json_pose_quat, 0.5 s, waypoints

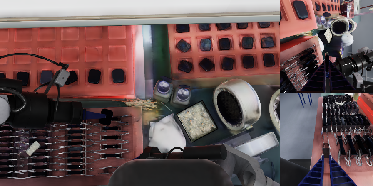R 134 52 35, -1 84 -54, 100 0 0, 14. L 276 106 117, 4 -85 -53, -15 -53 84, 9. Camera 142 9 1062, 20 0 -98, -2 -100 0
{"right": {"position": [0.134, 0.052, 0.035], "rotation": [0.339, -0.621, -0.622, -0.336], "gripper": 0.014}, "left": {"position": [0.276, 0.106, 0.117], "rotation": [0.484, 0.872, -0.054, 0.052], "gripper": 0.009}}

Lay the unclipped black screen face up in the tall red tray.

{"right": {"gripper": 0.029}, "left": {"gripper": 0.000}}
